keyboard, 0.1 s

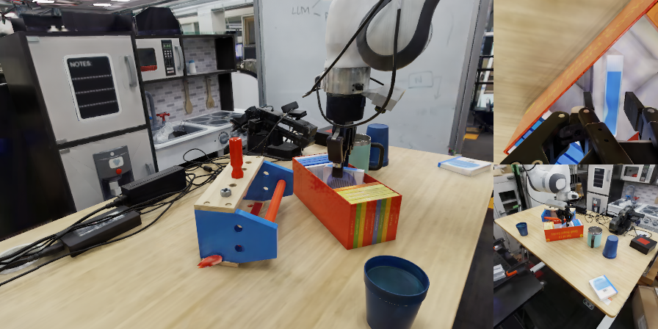R 195 261 628, 0 100 0, -53 0 -85, 37. Camera 360, -2 36 93, 100 5 0

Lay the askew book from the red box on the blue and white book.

> x1
